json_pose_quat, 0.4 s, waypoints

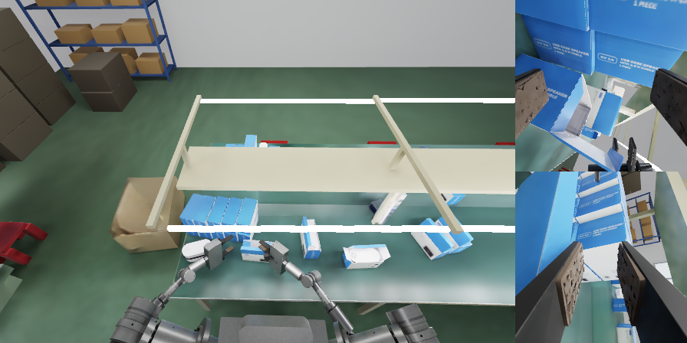R 433 35 208, 68 70 -24, 38 -5 92, 25. L 465 211 150, 67 -68 -28, 36 -3 93, 78. Camera -63 32 1364, 66 2 -75, 2 -100 -1
{"right": {"position": [0.433, 0.035, 0.208], "rotation": [0.140, 0.405, 0.676, 0.599], "gripper": 0.025}, "left": {"position": [0.465, 0.211, 0.150], "rotation": [0.578, 0.698, 0.392, 0.158], "gripper": 0.078}}

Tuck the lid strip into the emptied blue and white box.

{"right": {"position": [0.433, 0.035, 0.200], "rotation": [0.142, 0.401, 0.679, 0.598], "gripper": 0.024}, "left": {"position": [0.467, 0.212, 0.151], "rotation": [0.578, 0.698, 0.391, 0.160]}}
